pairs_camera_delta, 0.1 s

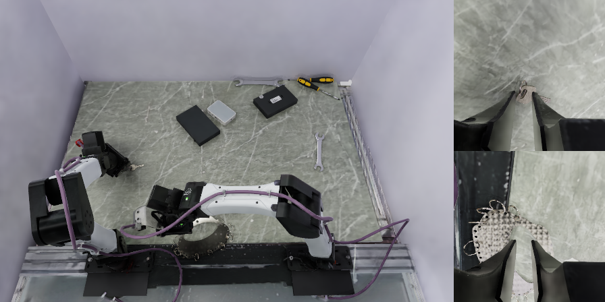R -145 239 889, -41 54 73, -20 -84 50, 17. L -360 49 1041, -5 -6 100, 64 -77 -2, 19. Camera 957, 3 -51 -86

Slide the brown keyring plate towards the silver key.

R: position x=+0 y=+0 z=+0 grip=+1 | L: position x=+0 y=-1 z=+2 rotation rx=+0.0 ry=+0.2 rz=+0.3 grip=+1
